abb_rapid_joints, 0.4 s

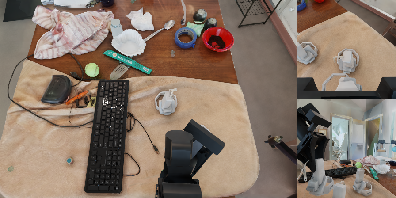R joints -23 55 49 -45 25 28, 196 -142 170, 35 -61 -71, -87 -50 0, 35. Camera 155 -3 767, 38 -14 -91, -35 -94 0
MoveAbsJ [-23.0,55.4,48.9,-45.2,25.1,27.9], vmax, fine, tool0;
g_MoveTo 34.7;

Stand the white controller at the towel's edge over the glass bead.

MoveAbsJ [-16.5,62.2,55.9,-44.6,22.6,25.4], vmax, fine, tool0;
g_MoveTo 0.0;
